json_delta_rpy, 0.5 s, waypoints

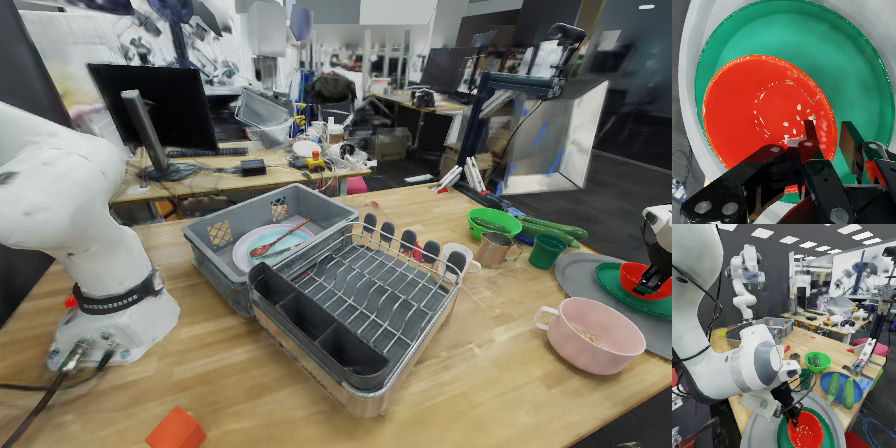R 418 -275 52, 11 -34 -93, -31 88 -36, 23. Camera 193 573 520, 80 -25 -55, -28 -96 2

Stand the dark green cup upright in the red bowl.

{"arm": {"position": {"x": 35.9, "y": 23.2, "z": 57.6}, "rotation": {"roll": 8.2, "pitch": 2.8, "yaw": -0.3}, "grip": 0.38}}
